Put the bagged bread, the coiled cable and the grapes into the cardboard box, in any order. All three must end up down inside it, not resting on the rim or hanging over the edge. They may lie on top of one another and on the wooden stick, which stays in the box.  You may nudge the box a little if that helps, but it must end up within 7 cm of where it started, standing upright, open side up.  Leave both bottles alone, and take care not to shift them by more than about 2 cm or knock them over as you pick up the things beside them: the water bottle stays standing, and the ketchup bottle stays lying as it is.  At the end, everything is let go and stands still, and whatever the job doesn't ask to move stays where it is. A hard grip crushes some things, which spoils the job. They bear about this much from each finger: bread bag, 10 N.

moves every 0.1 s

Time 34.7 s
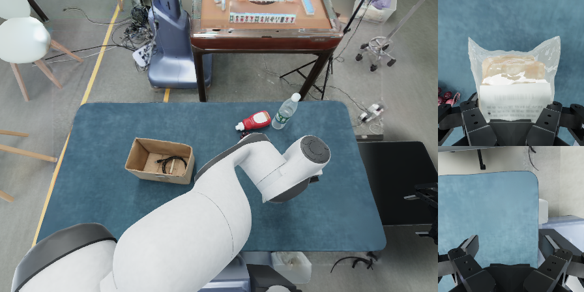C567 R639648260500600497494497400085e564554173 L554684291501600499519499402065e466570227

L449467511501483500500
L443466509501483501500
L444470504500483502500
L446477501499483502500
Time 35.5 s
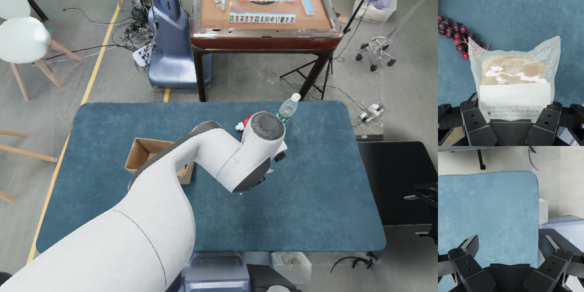C567 R639648260500600497494497400085e564554173 L526670299501600501547500412065e452560217

L448495502499484501500
L448496503499484501500
L448497503500483501500
L449498504500483501500
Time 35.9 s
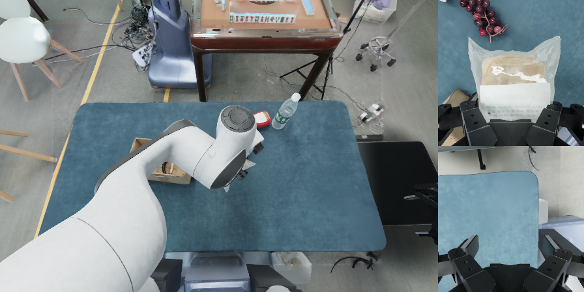C567 R639648260500600497494497400085e564554173 L510670301501600500560499420065e447558213

L450499504500483501500
L451499504500483500500
L452500505501484500500
L452500505501484500500
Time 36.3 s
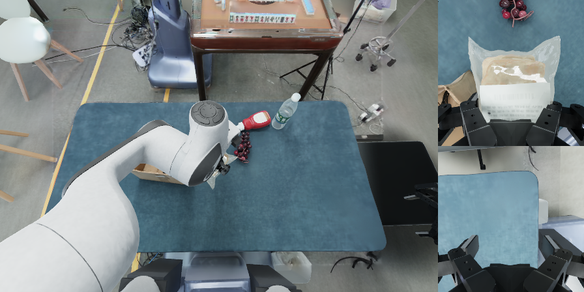C567 R639648260500600497494497400085e564554173 L498669304501600499570499428065e443556210

L452500505501484501500
L453499505500483501500
L453499506500483501500
L452499506500483501500
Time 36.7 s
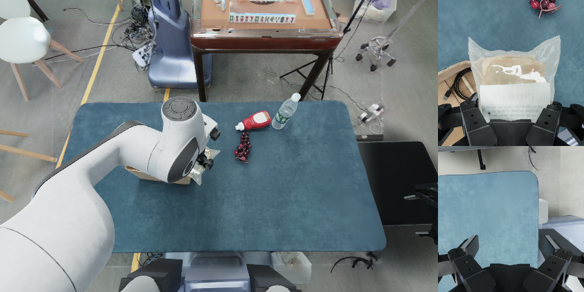C567 R639648260500600497494497400085e564554173 L483669306501600500580499439065e440555208

L452500506501484501500
L452500506501484501500
L452500506501484501500
L453500507500484501500
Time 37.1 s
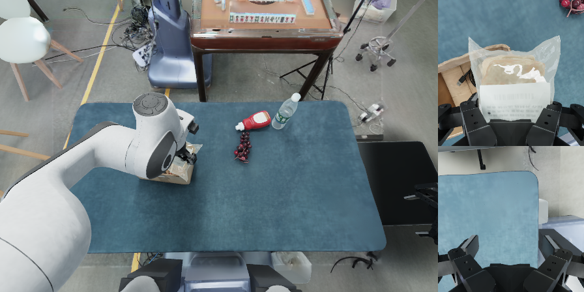C567 R639648260500600497494497400085e564554173 L467669309501600500589499454065e437555206

L453500507500484501500
L452500508500484501500
L454500507500484501500
L468500504500488501500
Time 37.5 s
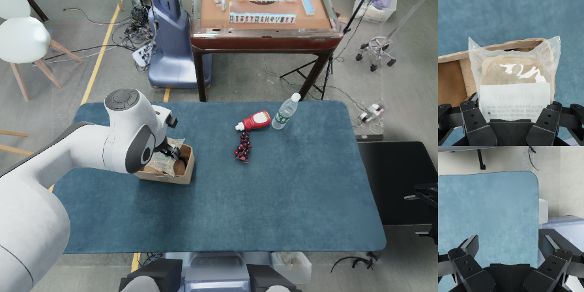C567 R639648260500600497494497400085e564554173 L453669312501600500594499467065e434555207

L472500503500489502500
L477500503500490502500
L477500503500491502500
L477500503500491502500
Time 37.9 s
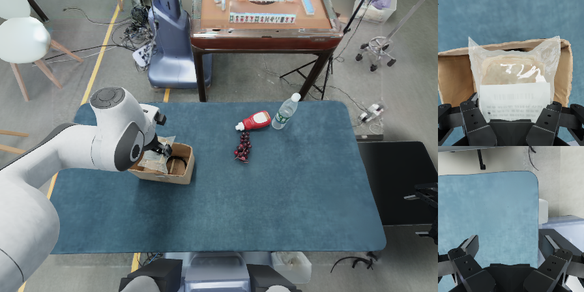C567 R639648260500600497494497400085e564554173 L446669313502600500597498474065e433555207

L479500504500492502500
L482500503500493502500
L486500503500494502500
L487500504500495502500
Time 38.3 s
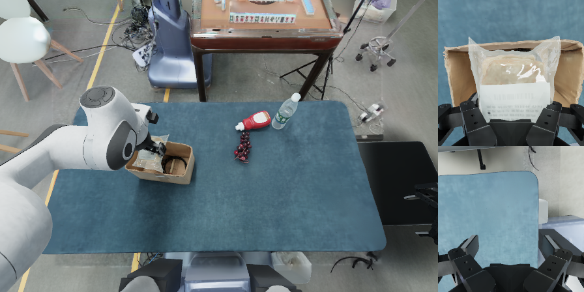C567 R639648260500600497494497400085e564554173 L441669314502600500598498479065e433555207

L490500503500496502500
L490500504500496502500
L489500504500495502500
L490500504500496502500
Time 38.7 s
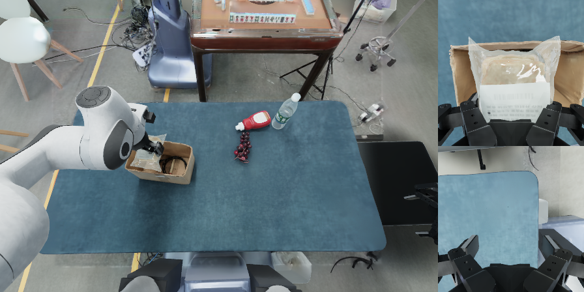C567 R639648260500600497494497400085e564554173 L439669314502600500598498481065e432555207

L492500504500496502500
L494500503500497502500
L496500503500497502500
L496500503500498502500
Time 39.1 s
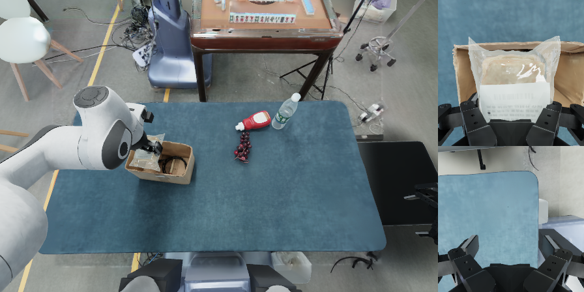C567 R639648260500600497494497400085e564554173 L438669314502600500598498483065e432555207

L496500503
L496500503
L497500502
L498500502
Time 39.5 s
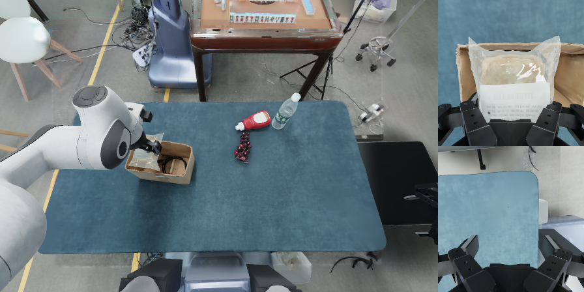C567 R639648260500600497494497400085e564554173 L437669315501600501599499484065e432555207

hold
hold
hold
hold
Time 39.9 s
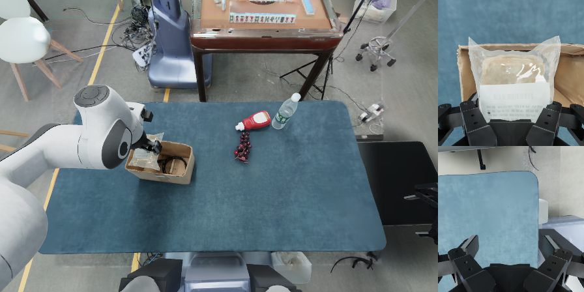C567 R639648260500600497494497400085e564554173 L437669315500600501599500484065e432555207

hold
hold
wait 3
L500510498
L500520498
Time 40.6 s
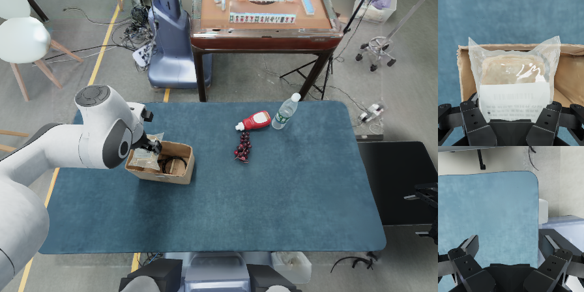C567 R639648260500600497494497400085e564554173 L437670315500600500599500484065e433555208

L500534498
L500545498
L500551498
L501554498
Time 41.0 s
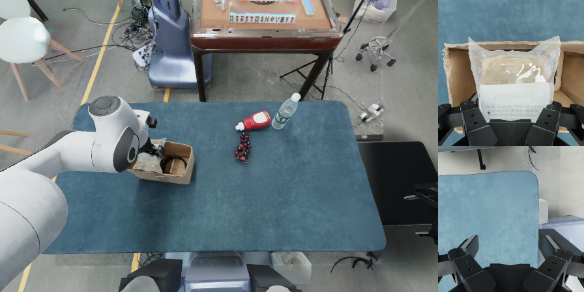C567 R639648260500600497494497400085e564554173 L437682315499600499599501484065e434557215

L501553499
L502550499
L502536499
L502531500
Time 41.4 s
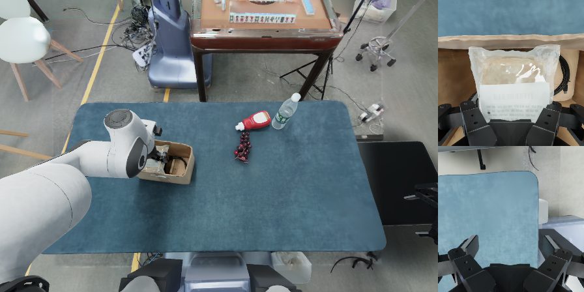C567 R639648260500600497494497400085e564554173 L437695314498600499599502484065e435560223

L502526500501500497500
L502524500502500497500
L502522500502500497500
L502519500
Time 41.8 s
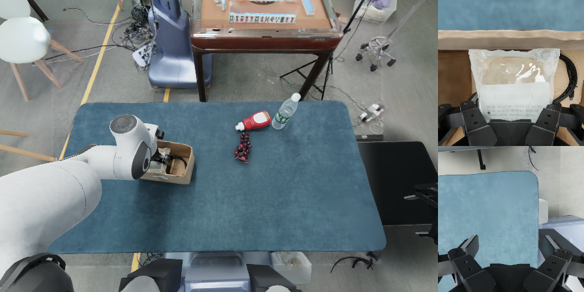C567 R639648260500600497494497400085e564554173 L437703315498600499599501485065e436562228

L501516499
L501513500
L501512500
L501511500
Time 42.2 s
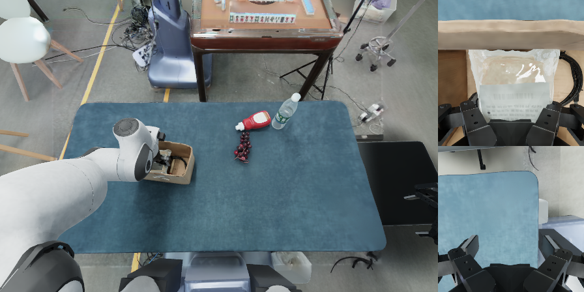C567 R639648260500600497494497400085e564554173 L437707314499600499599501485065e437564231

L501510500
L501508500
L500506500
L500504501
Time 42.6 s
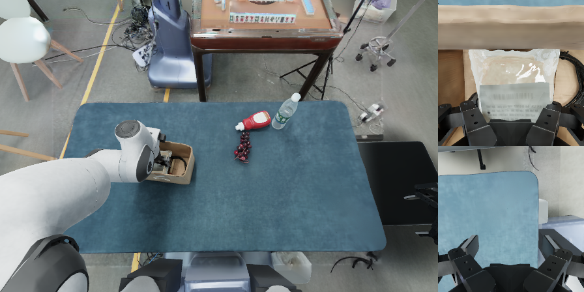C567 R639648260500600497494497400085e564554173 L437709314499600498599501485065e437565233

L500502501
hold
hold
hold
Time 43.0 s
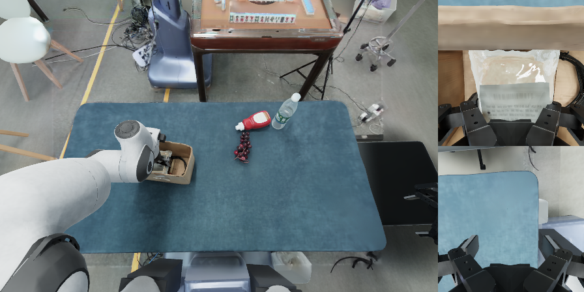C567 R639648260500600497494497400085e564554173 L437709315499600499599501485065e437565233

hold
hold
L500501498
L500500498
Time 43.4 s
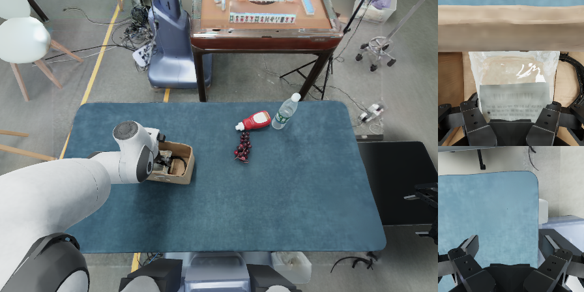C567 R639648260500600497494497400085e564554173 L437710315500600500599500484065e437565233

L501500498
hold
hold
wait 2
L500498500500500501521
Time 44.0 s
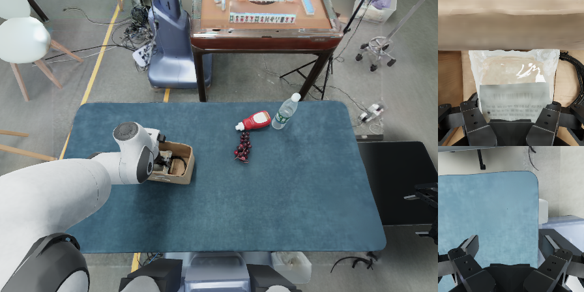C567 R639648260500600497494497400085e564554173 L437710315500600500599500484066e437565233

L500498500500500501521
L500495500500500501518
L500492500500500501510
L500468500
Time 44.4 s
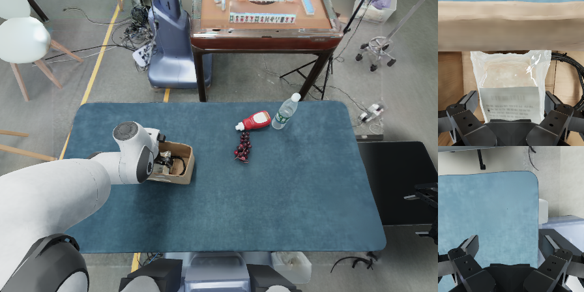C567 R639648260500600497494497400085e564554173 L437709315501600501599500484085e437564232

L500444499
L499424497
L498411496
L503410496
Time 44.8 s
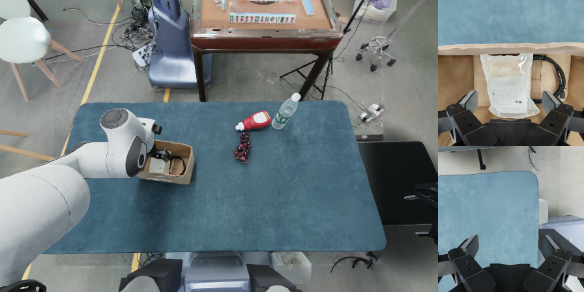C567 R639648260500600497494497400085e564554173 L438690316502600502599499483085e435559220

L509414496498500502500
L523440498498505502500
L533464501498509503500
L539484503498512503500
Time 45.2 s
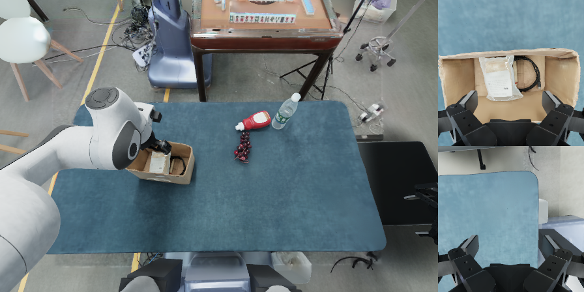C567 R639648260500600497494497400085e564554173 L446670316503600503597498478085e434555209

L542497505497513504500
L542502507497513504500
L541504510497513504500
L541507512497514504500
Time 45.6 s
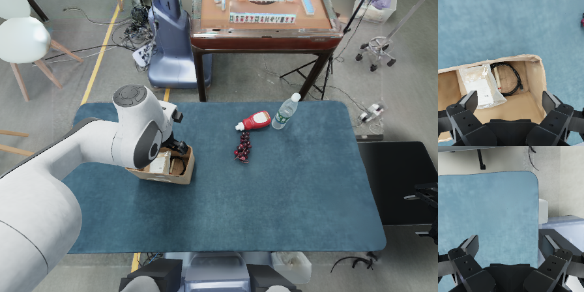C567 R639648260500600497494497400085e564554173 L461669317503600503594498466085e437556210

L541509514497514504500
L541510514497514504500
L541513514497513504500
L541514514498512504500
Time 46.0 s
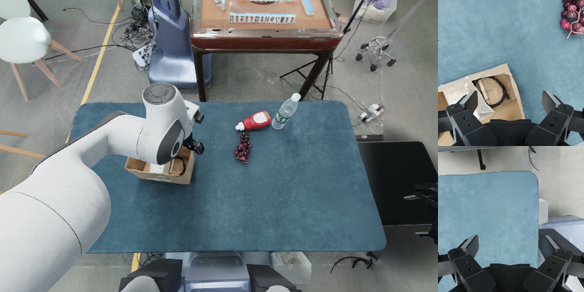C567 R639648260500600497494497400085e564554173 L475672319503600502589498454085e441558216

L540516515498512504500
L540518516498512503500
L540519517498512503500
L540521517499511503500
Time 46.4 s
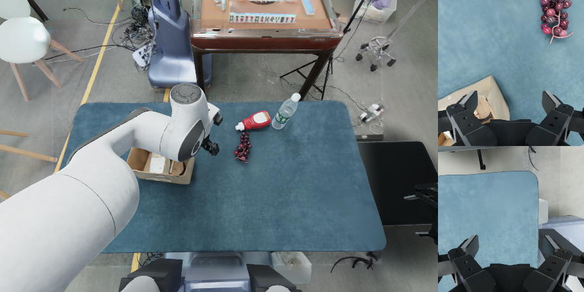C567 R639648260500600497494497400085e564554173 L487675321503600501583498445085e444560222

L541522517499511503500
L542523518500511504500
L542524518500511503500
L542524519500511503500
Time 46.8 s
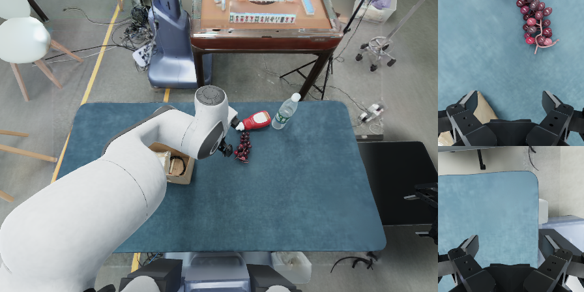C567 R639648260500600497494497400085e564554173 L501681323503600499577498436085e450565229

L542525520501511503500
L542525520501511503500
L542525520501511503500
L540523519501511503500
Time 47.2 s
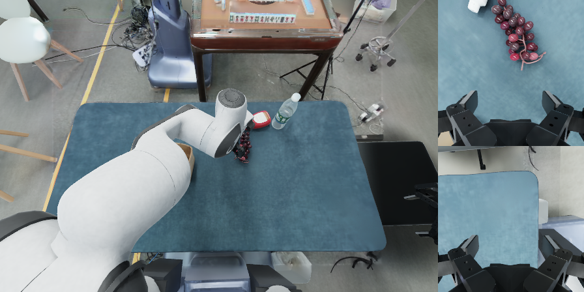C567 R639648260500600497494497400085e564554173 L514688326502600499570498428085e456571236

L535521518501510503500
L529518517501508503500
L520514515501506503500
L515511514500505503500
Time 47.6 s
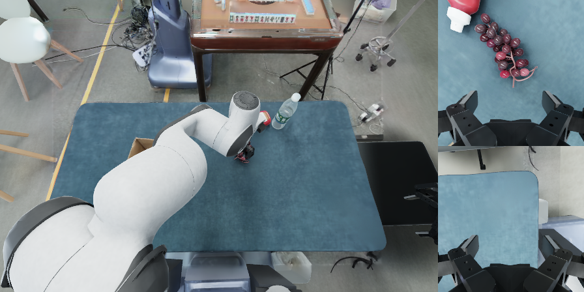C567 R639648260500600497494497400085e564554173 L523692328503600500564498424085e460576240

L513509513500504503500
L511508511500504503500
L510508509500504504500
L509508508500504504500
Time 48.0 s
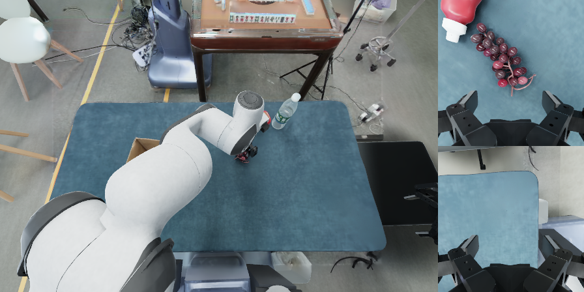C567 R639648260500600497494497400085e564554173 L527694330503600500562498422085e462579242

L509507507500504504500
L508507507500504504500
L507507507500503504500
L504505507500503504500
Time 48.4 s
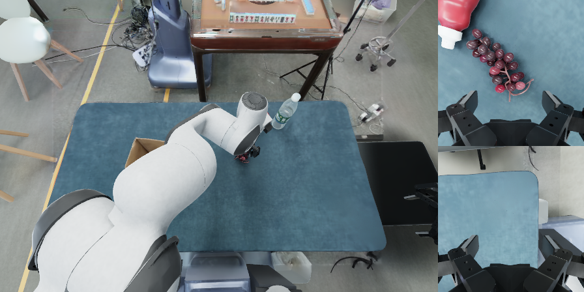C567 R639648260500600497494497400085e564554173 L529695330503600500561498421085e464580243

L501504506500502504500
L500503506500502504500
L499503505500502504500
L499503505499502504500
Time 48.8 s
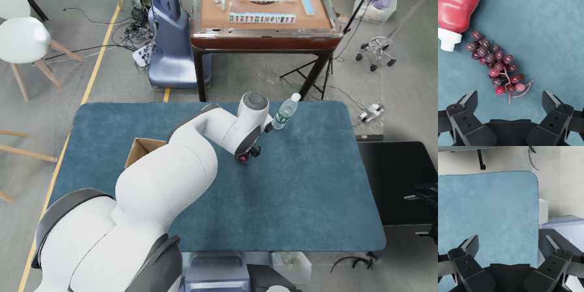C567 R639648260500600497494497400085e564554173 L530695330503600500560498420085e464581244

L498503505499502504500
L500503505500501503500
L500502504
L501502502
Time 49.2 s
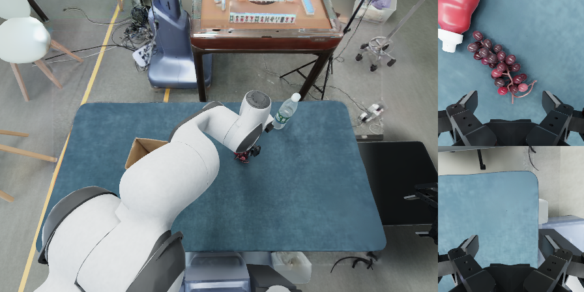C567 R639648260500600497494497400085e564554173 L530696332500600500559500419085e465583245

L500500500
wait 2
L498499499
L498499499
L498499499
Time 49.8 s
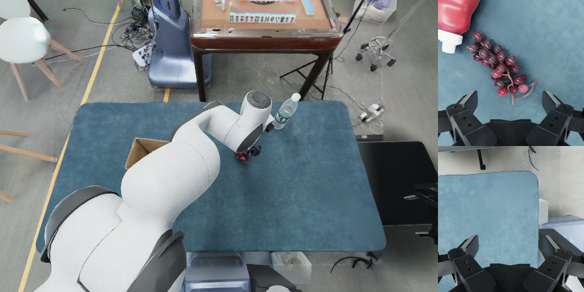C567 R639648260500600497494497400085e564554173 L530696332500600500559500419085e465583245

L498499499
hold
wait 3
L500513500
L500526501500498500500
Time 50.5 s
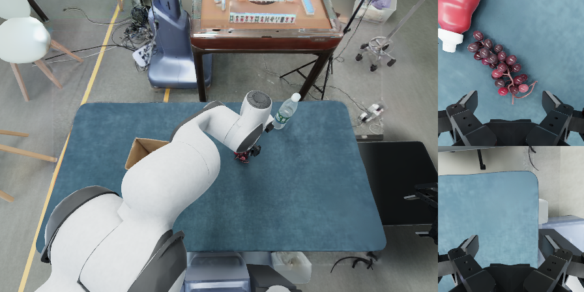C567 R639648260500600497494497400085e564554173 L529697332500600500560500420085e465583245

L501526502
L503532503
L504533504
L504532505
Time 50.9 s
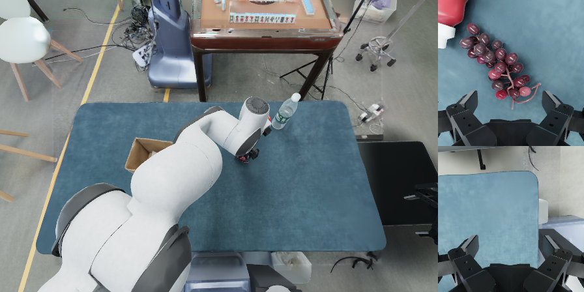C567 R639648260500600497494497400085e564554173 L529705331499600499561500421085e467586247

L504527505
L504523506
L504520506
L505517506
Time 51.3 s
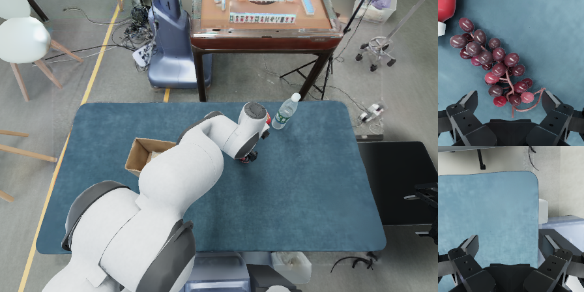C567 R639648260500600497494497400085e564554173 L529710331499600499561500421085e468589249

L505516507
L505515507
L505515507
L505513507
